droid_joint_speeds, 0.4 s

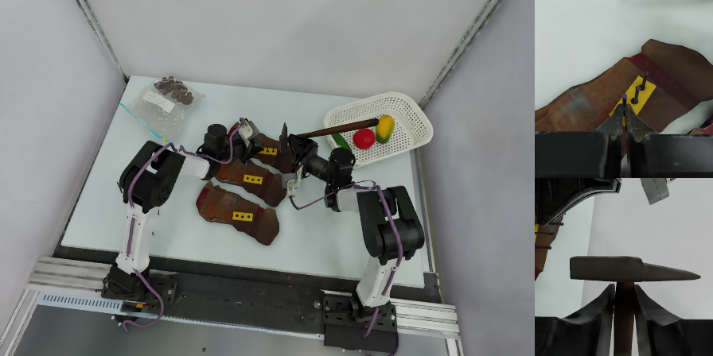R joints 16 111 48 56 -44 -94, 451 -76 164, 49 87 -9, 5 7 100, 20. L joints -21 132 70 44 33 10, 494 24 48, 55 -80 -25, -83 -56 -1, 2. Camera -91 -43 955, 46 3 -89, 10 -99 2

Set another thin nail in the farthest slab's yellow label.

[0.00, 0.00, 0.00, 0.00, 0.00, 0.00, 1.00, 0.01, 0.00, 0.01, 0.01, -0.01, 0.01, 0.65]
